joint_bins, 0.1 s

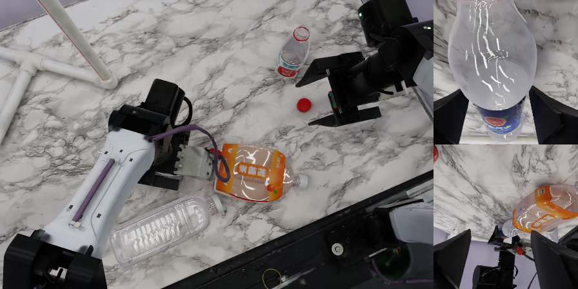R joints -10 84 63 -62 -18 88, 280 -265 135, 16 30 -94, -98 15 -12, 74. L joints -40 124 94 -60 0 83, 334 70 29, 0 1 -100, -83 56 1, 74. Camera 135 -3 777, 22 -10 -97, -41 -91 0

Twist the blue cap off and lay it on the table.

128 128 128 128 128 128 212 128 128 128 128 128 128 98
